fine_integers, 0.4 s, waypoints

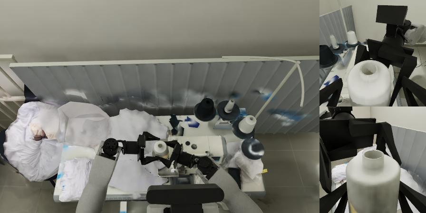R 412 55 235, 41 90 -13, 91 -41 0, 72. L 409 68 264, 2 -97 -24, -100 -3 0, 90. Camera 66 53 1250, 49 0 -87, -2 -100 -1
41150,5543,23481,-16357,-10503,-14287,7177,40928,6826,26397,14082,-13697,10977,8951

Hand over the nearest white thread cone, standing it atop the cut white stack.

41323,5324,23406,-16359,-10516,-14269,6224,41176,6083,26330,14134,-13688,10990,7566
